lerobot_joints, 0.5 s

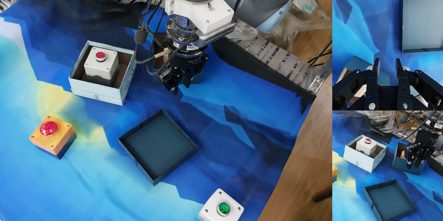R joints -1 -98 111 -100 -89 -72, 403 107 120, -1 0 -100, 96 -29 -1, 36. Camera 791 313 743, -43 -27 -86, -60 80 5
{"j1.pos": -0.8, "j2.pos": -98.1, "j3.pos": 110.5, "j4.pos": -100.3, "j5.pos": -89.4, "j6.pos": -71.8, "grip.pos": 40}

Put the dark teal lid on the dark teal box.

{"j1.pos": 5.1, "j2.pos": -87.1, "j3.pos": 108.2, "j4.pos": -109.7, "j5.pos": -89.7, "j6.pos": -70.4, "grip.pos": 40}
